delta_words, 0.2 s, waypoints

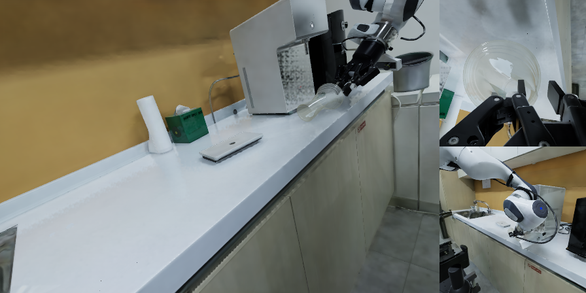R 369 152 726, -75 64 -17, 36 17 -92, 28. Camera 214, -8 30 95, 96 27 0

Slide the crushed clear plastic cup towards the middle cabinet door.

R right 4 down 6 away 8 tipnear 8 ccw 6 tipleft 1 close 1
